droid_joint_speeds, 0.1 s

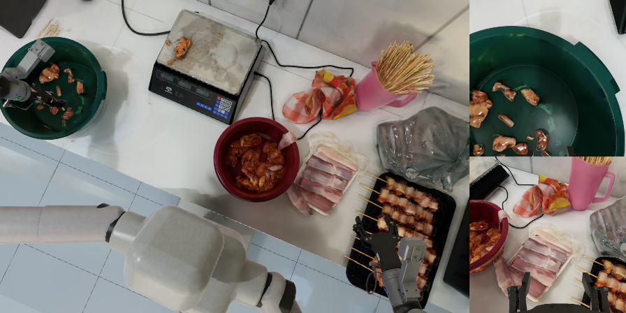R joints -64 46 105 -124 47 61 70, 261 -417 273, 73 32 -61, 40 -92 -1, 70. L joints -46 118 53 -91 -43 52 -66, 252 613 147, 19 0 -98, -23 -97 -5, 46. Camera 190 -41 1078, 11 4 -99, 38 -93 0

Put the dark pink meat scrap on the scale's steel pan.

[0.00, 0.00, 0.00, 0.00, 0.00, 0.00, 0.00, 0.00, 0.47, -0.03, 0.08, 0.19, -0.09, -0.18, 0.08, 0.33]
